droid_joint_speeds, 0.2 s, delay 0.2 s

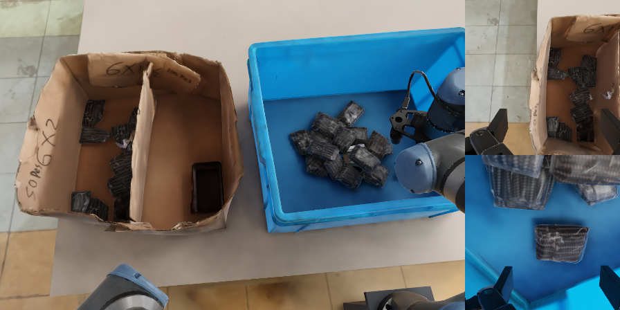R joints -76 -87 -132 -63 79 -46, 363 -450 80, -14 -24 -96, 87 -50 -1, 82. L joints -45 -53 -111 -84 71 41, 371 417 425, 48 2 -88, 0 -100 -2, 88. Camera 117 77 836, 38 -7 -92, -8 -100 4

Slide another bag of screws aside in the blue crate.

[0.22, -0.03, 0.05, 0.22, 0.21, 0.51, 0.07, 0.00, 0.00, 0.00, 0.00, 0.00, 0.00, 0.00]
